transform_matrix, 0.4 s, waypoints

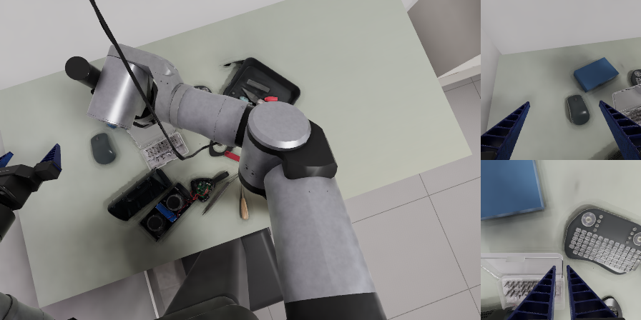R 466 -60 61, 21 4 -98, 16 -99 -1, 18. L 435 211 195, 79 -14 -60, -16 -99 2, 103. Camera 214 -191 702, 11 -4 -99, -33 -94 0
right matrix: 0.965 0.163 0.206 0.466 0.158 -0.987 0.040 -0.060 0.210 -0.006 -0.978 0.061; gripper: 0.018
left matrix: 0.597 -0.164 0.786 0.435 -0.084 -0.986 -0.142 0.211 0.798 0.018 -0.602 0.195; gripper: 0.103

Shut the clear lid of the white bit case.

right matrix: 0.965 0.163 0.206 0.467 0.158 -0.987 0.039 -0.060 0.210 -0.005 -0.978 0.058; gripper: 0.019
